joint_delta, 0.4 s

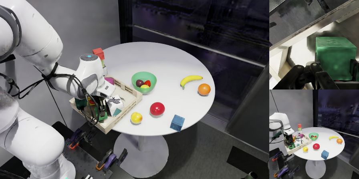R joints 8 -10 1 -168 0 159 44, 332 52 43, 0 0 -100, 55 83 0, 45. Camera -33 -419 773, 58 41 -70, 58 -81 0

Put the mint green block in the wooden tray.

R501467500499501469495521
